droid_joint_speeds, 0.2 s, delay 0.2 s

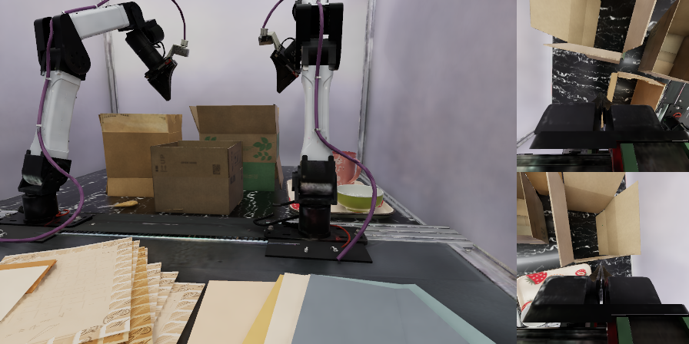R joints 0 107 131 -87 -43 -83, 393 -210 329, 35 68 -64, 91 -9 40, 0. L joints -16 108 132 -86 26 58, 368 149 305, 29 -54 -79, -96 -22 -20, 0. Camera -557 -257 250, 97 12 -20, 12 -99 0

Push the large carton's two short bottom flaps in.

[-0.04, 0.23, -0.01, 0.07, -0.01, -0.04, 1.00, -0.01, 0.14, -0.12, 0.35, 0.09, -0.21, 1.00]
